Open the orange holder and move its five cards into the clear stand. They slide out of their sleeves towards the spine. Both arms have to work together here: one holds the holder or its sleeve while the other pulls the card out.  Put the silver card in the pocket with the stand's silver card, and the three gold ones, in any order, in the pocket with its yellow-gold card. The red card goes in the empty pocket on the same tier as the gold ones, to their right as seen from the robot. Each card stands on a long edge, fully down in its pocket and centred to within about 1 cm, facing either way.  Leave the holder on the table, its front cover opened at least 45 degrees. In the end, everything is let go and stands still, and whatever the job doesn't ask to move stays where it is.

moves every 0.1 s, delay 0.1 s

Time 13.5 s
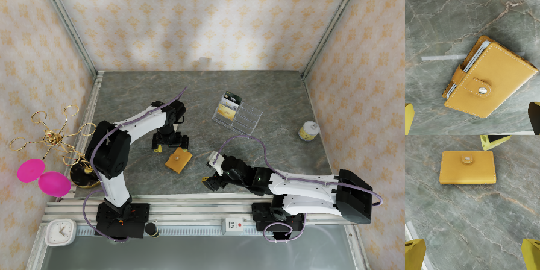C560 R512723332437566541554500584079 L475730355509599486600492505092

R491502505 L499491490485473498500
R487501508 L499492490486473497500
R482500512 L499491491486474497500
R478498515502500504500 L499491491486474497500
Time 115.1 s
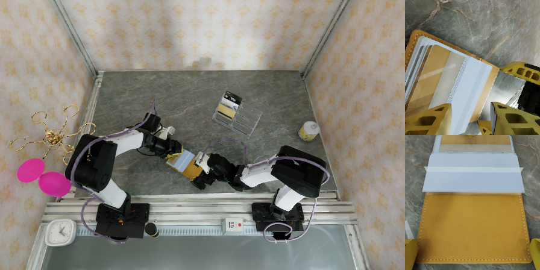C560 R501741340436567538551500586092 L484733353571570500570429502028

R508513496497500494500 L507511494
R508513496497500494500 L508510493
R508513496497500494500 L509509492
R508513495497500494500 L507509493
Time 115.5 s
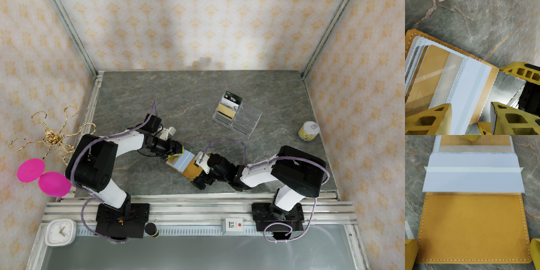C560 R501741340436567538551500586092 L485733353572570500570428501028

R508513495497500494500 L504509495
R508513495497500494500 L502509496
R508513496497500495500 L501509496
R509513496497500495500 L501509496
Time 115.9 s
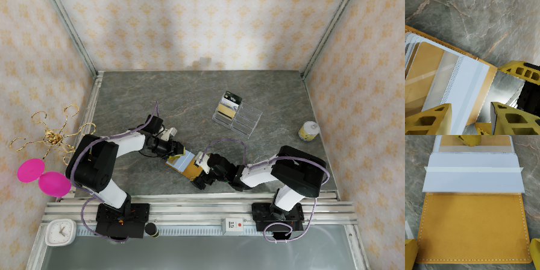C560 R501741340436567538551500586092 L486734352572570500570428502028

R508513496497500495500 L501507497
R508513495497499494500 L501505499
R508513495497500494500 L501504499
R508513495497500494500 L500503498
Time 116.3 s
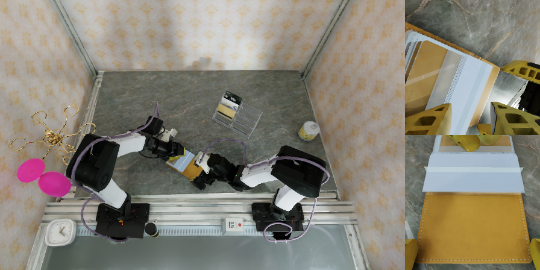C560 R501741340436567538551500586092 L486735352572570500570428501028

R508513496497500494500 L500502498
R509513496497500494500 L500502498
R509513496497500494500 L500502498
R508513495497500494500 L500502498
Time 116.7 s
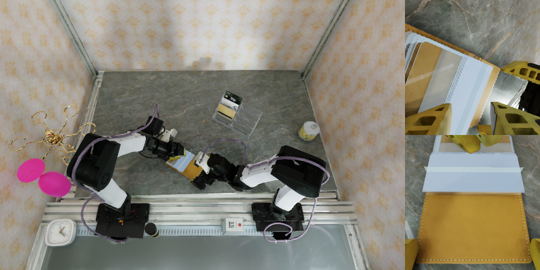C560 R501741340436567538551500586092 L486735352572569500569428501028

R508513495497499494500 L499502498
R508513495497500494500 L499502498
R508513496497500494500 L499502498
R508513495497500494500 L499502498
R509513496497500495500 L499501498
R508513496497500495500 L499501498
R508513496497500495500 L498499499499500499500
R508513495497499494500 L497496499
R508513495497500494500 L493497502499500498500
R508513495497500494500 L489497504
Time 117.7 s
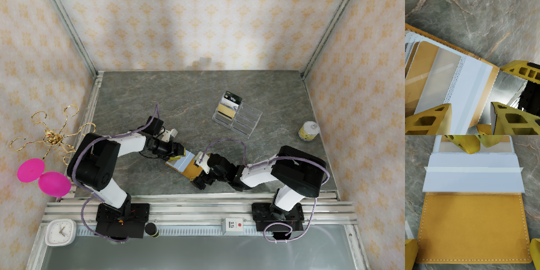C560 R501741340436567538551500586092 L487735351573569499569427501028

R508513496497500494500 L489498505500501497500
R509513496497500494500 L488500506
R508513496497500494500 L491502506501501498500
R508513495497499494500 L492504506
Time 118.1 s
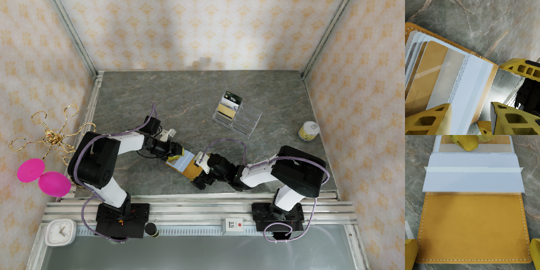C560 R501741340436567538551500586092 L485735352576565497565424502028

R508513495497500494500 L493504505
R508513495497500494500 L494504505502499502500
R508513496497500494500 L496504504503499502500
R509513496497500495500 L498504502502499503500
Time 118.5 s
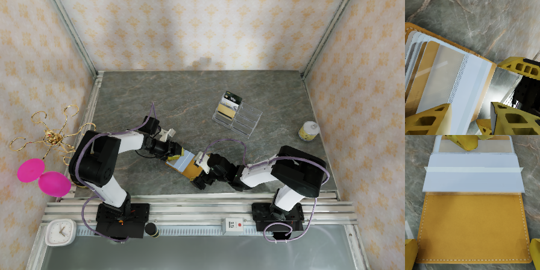C560 R501741340436567538551500586092 L485735351577563496563423502028

R508513496497500495500 L500505500502499503500
R508513495497499494500 L501504500502498503500
R508513495497500494500 L502505500502498503500
R508513495497500494500 L501505499502499503500
R508513495497500494500 L499505499502499504500
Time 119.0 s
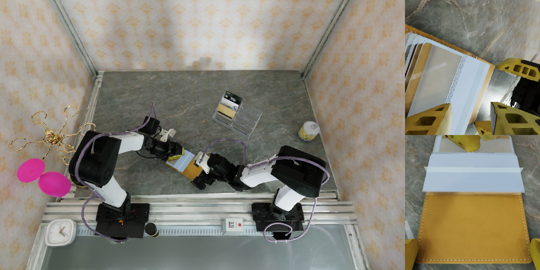C560 R501741340436567538551500586092 L486735352578562497562422502028

R509513496497500494500 L498505499501499504500
R509513496497500495500 L497505499501499504500
R508513496497500495500 L497505499501499504500
R508513495497499494500 L497505499501499504500
R508513495497500494500 L497505499502499504500
R508513496497500494500 L497505499502499504500
R508513496497500494500 L497505499502500504500
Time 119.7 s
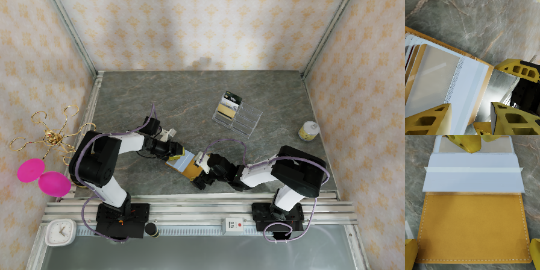C560 R501741340436567538551500586092 L486735352578562498562422502028

R508513496497500494500 L497505499501500504500
R508513495497500494500 L497505499501500504500
R508513495497499494500 L497505499501500504500
R508513496497500494500 L497505499501500504500
R505503498499500498468 L498501498501500504500
R501493499501500502468 L498496498501500504500
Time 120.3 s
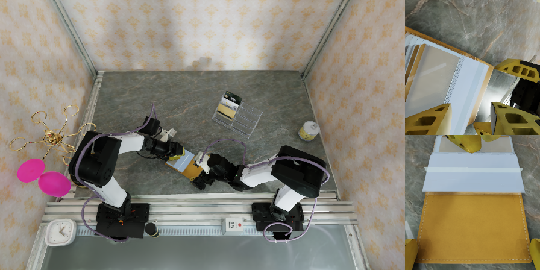C560 R501741340436567538551500586085 L486735352578562498562422502028

R497488502502500503482 L496496499501500504500
R492483504503500504500 L495496501502500503500
R487480508503500505500 L491496503502499502500
R481477512503500505500 L487496506502500501500
R476476515504500506500 L486496506
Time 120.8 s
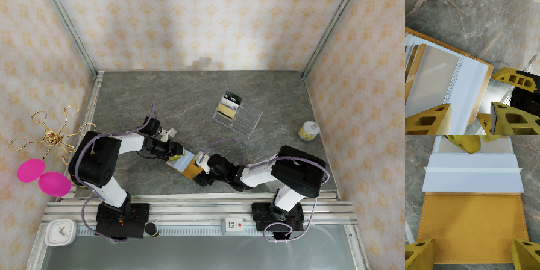C560 R501741340436567538551500586061 L486735352578562498562422502028

R471475518504499506500 L487496506501500501500
R473480517504499506500 L492496506
R475483516504499506500 L495495506
R480484512504499506500 L496495507
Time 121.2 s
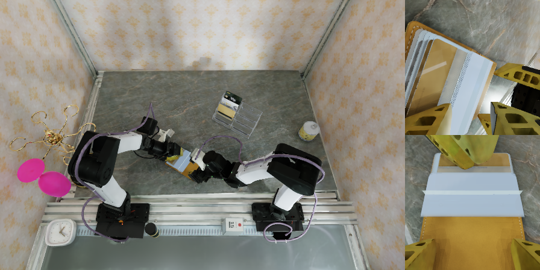C560 R496740343436566539552500586061 L484735351578562497562422502028

R481484511505499507500 L496495507
R480483511505499508500 L496495507
R480483511505499508500 L497495507
R483484510505499507500 L498496507
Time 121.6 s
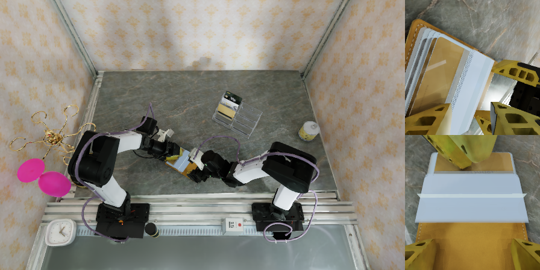C560 R495741344436566539552500586061 L483735351578563496563422503028

R486486508504499506500 L499496506503499500500
R488488507504499506500 L500498504
R489490506504499506500 L501498503
R491491505503499505500 L501498503
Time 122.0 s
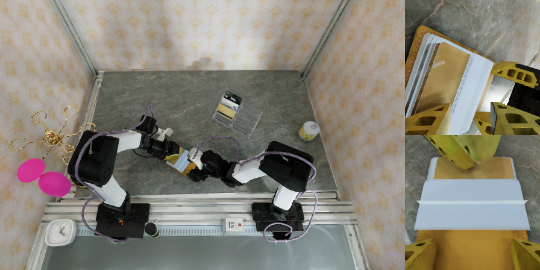C560 R494741345434564540552500585061 L483734352578563497563422502028

R493493503503499504500 L501498502
R494493503503499504500 L501498502
R495493503503499504500 L501497502
R495493502502499503500 L501498501
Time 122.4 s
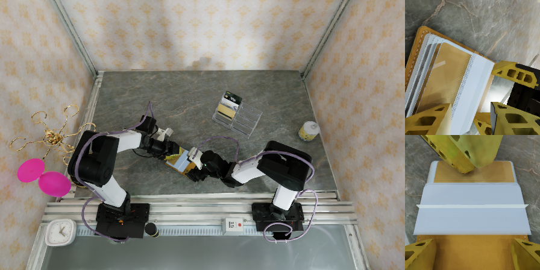C560 R493741345433563540552500585061 L483734352577563497563423502028

R495493502502499503500 L501498501
R495493502502499503500 L501498501
R495493502502499503500 L501498501
R495493502502499502500
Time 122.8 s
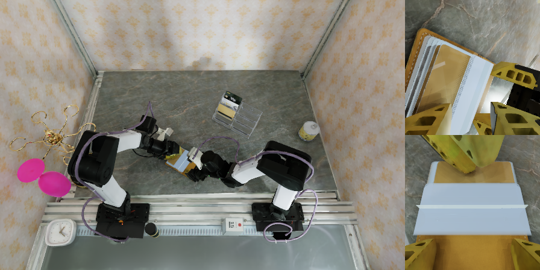C560 R493741345433562540552500585061 L483734353578563498563423502028

R496493502502499502500
R496493502
R496493502
R496494502
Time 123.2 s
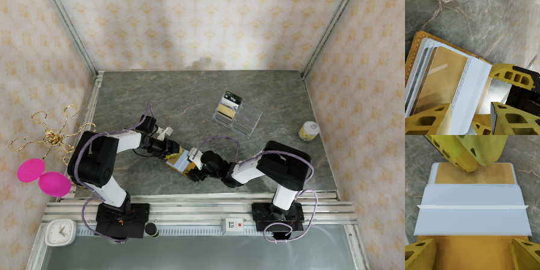C560 R493741345433562540551500586061 L483734353578563499563422502028

R497494502
R497495502
R498495502
R498496502
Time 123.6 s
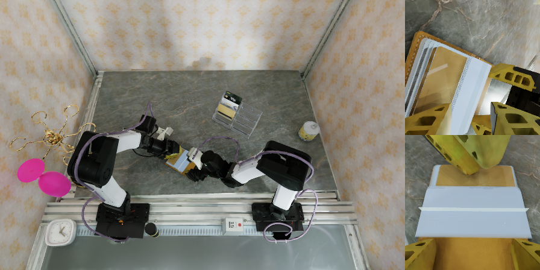C560 R492740345432561540551500586061 L483734353578563499563422502028

R498496501
R498496501
R498496501
R498496501
R498496501
R498496501
R498496501
R498496501
R498497501
R498497501
R499498501
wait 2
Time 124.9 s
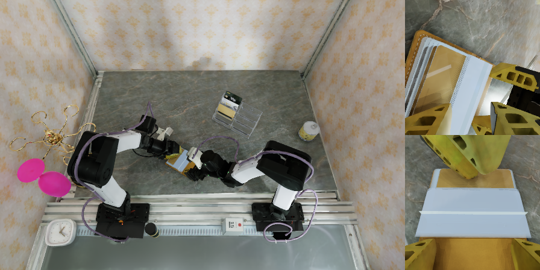C560 R492740346432561541551500586061 L483734353578563499563422502028

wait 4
R502497499
R503495498
R503491498
R503491498
R503498498498500497500
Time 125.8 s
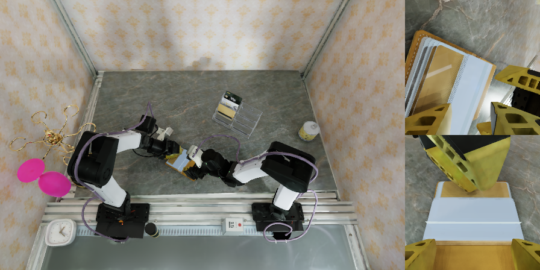C560 R491735346430557542551500586061 L483734353578563499563422502028

R502503499497500495500
R499509501497500495500
R497511502497500494500
R499516501497500495500
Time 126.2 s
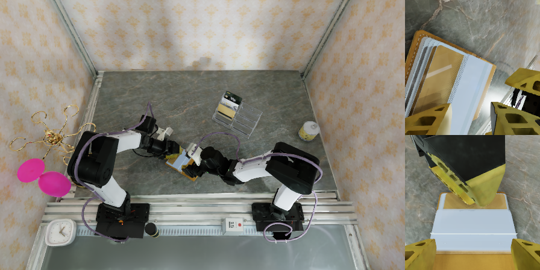C560 R489731347429556542551500586061 L483734353578563499563422502028

R502523499496500494500
R507530497496500493500
R507530497496500493500
R508525496497500495500
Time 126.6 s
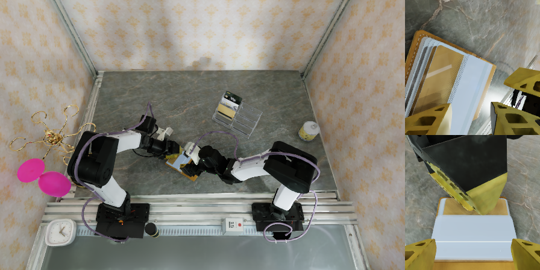C560 R488732348429556542551500586061 L483734353578563499563422502028

R509522495497500495500
R511522494497500496500
R514524492497500495500
R515525491497500495500
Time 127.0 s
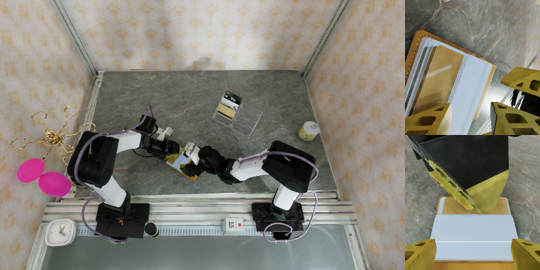C560 R488732348429556542551500586061 L483734353578563499563422502028

R516526491497500495500
R514524492497500495500
R513523492497500495500
R512522493497500495500
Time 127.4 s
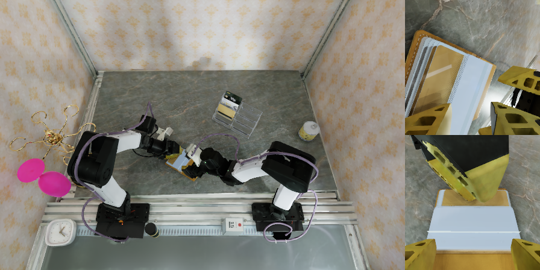C560 R489734347429556542551500586061 L483734353578563499563422502028

R512522493497500495500
R511521493497500495500
R511521494497500495500
R511521494497500495500
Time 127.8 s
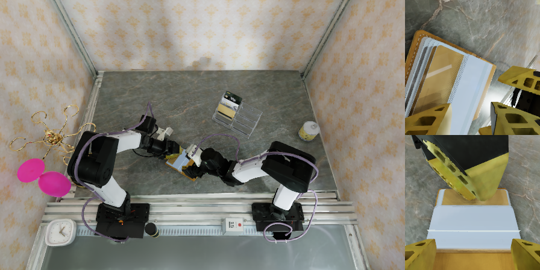C560 R490734347429556542551500586061 L483734353578563499563422502028

R511522494497500495500
R510520494497500495500
R506514496498500496500
R503506498
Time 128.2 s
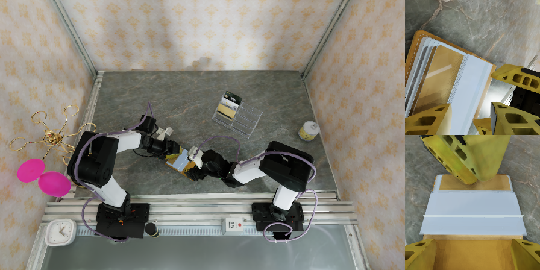C560 R492738346431559541551500586061 L483734353578563499563422502028

R501502500
R501502500
R501502499
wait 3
R500494500499500498500 L498500500
R500488500498500497500 L497500501
R497485502497500496500 L496499502
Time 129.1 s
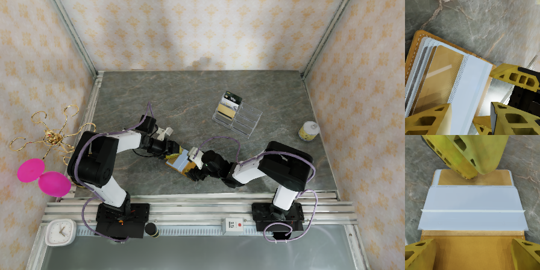C560 R493740345432561540551500586061 L483734353578563499563422502028

R491478505498500498500 L495499502
R483477510499500499500 L495499503
R483482511 L497498502
R486486509499500499500 L499498502
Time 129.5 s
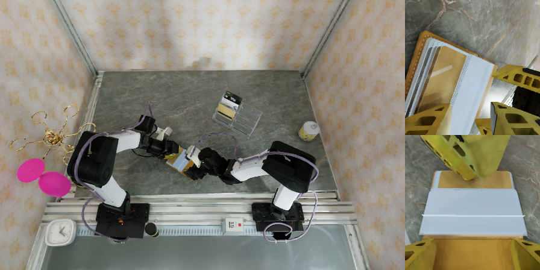C560 R491737346435565539551499586061 L482734353578563499563422501028

R491495506 L499498502
R496503503 L499498503
R498506502 L499498503
R497504502 L500497503
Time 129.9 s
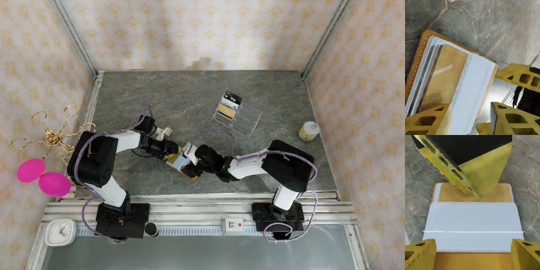C560 R489736347435565539551500586061 L481734353577563499563423501028

R499504501 L501498503
R500503500 L501499502
R502502499
R505502498
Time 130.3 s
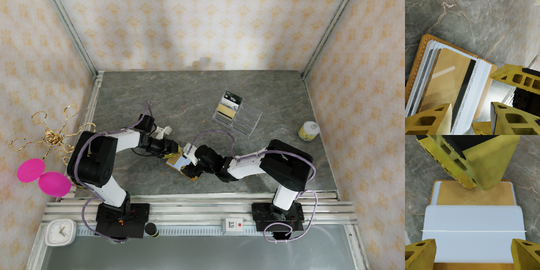C560 R489737347435565539551500586061 L481733354577563499563423501028

R505503498
R504502498
R504502498
R504502498
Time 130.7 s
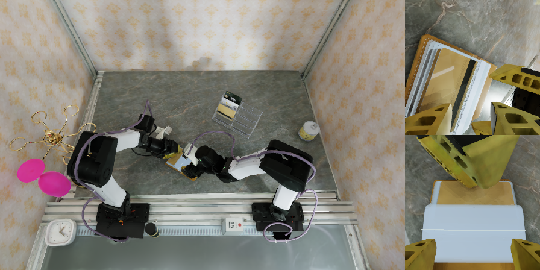C560 R489737347434564539551500586061 L481733354578563499563422501028

R504502498
R504502498
R504502498
R504502498
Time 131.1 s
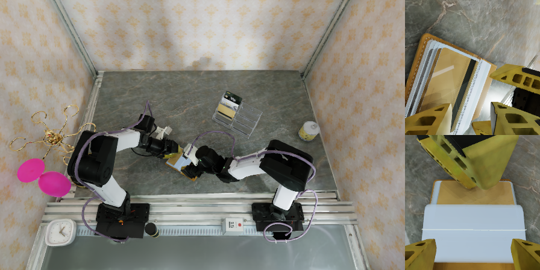C560 R489737347434564539551500586061 L481733354578563499563422501028

R503502499
R502502499
R502501499
R502501500
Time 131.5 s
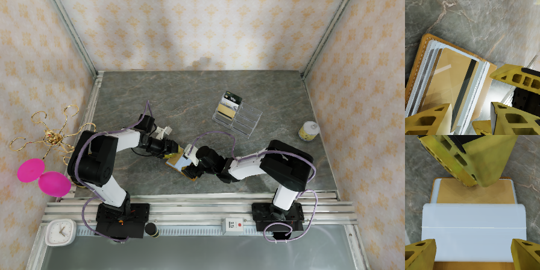C560 R489737347434565539551500586061 L481734354578563499563422501028

R502501500
hold
hold
hold
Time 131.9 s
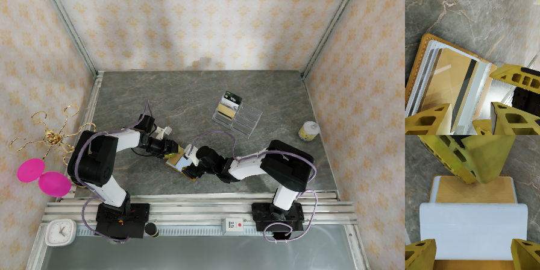C560 R490738347435566539551500586061 L481734354578563499563422501028

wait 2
R499500500501500501500 L504501497
R499500500502500503500 L508503495
R499500500502500504500 L512504492
R499499500503500505500 L514505490
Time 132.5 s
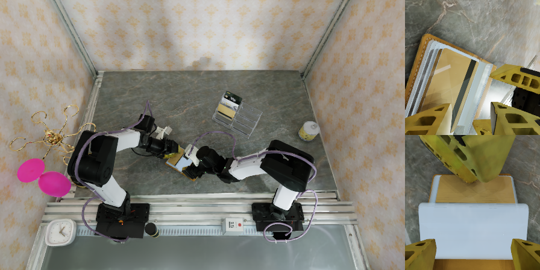C560 R490738346435565539551500586061 L482733354578563499563422502028

R497498501503500505500 L516505488
R494494503504500506500 L515504489
R489489506505500507500 L512502493
R488488506505500508500 L508501496502498501500
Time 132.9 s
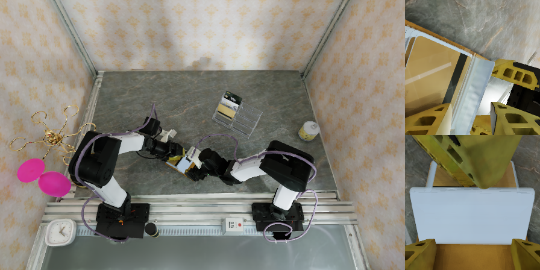C560 R493741345436566538551500586061 L487735350578562496562422503028

R493485503504500507500 L504501498503498502500
R499481499503500506500 L502501498503498502500
R507478494502500504500 L503500497503499504500
R513471490502500504500 L505500496504499505500
